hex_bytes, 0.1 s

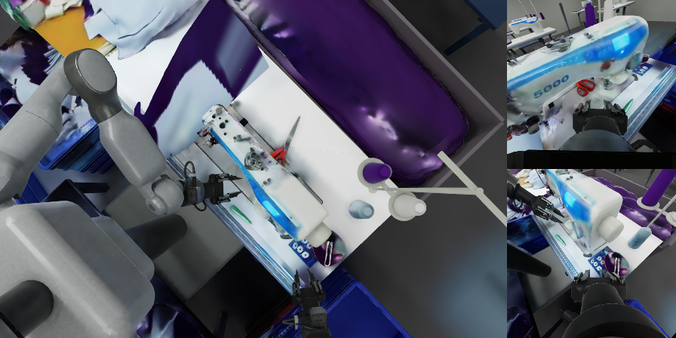R 148 1183 -264, -5 87 49, 99 0 10, 33. L -48 1218 4, 69 71 12, 5 11 -99, 42. Camera 1280, 0 100 5, 100 0 0

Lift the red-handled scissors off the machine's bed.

81C7997F180B80C7D89DC8027F28248308257BA851
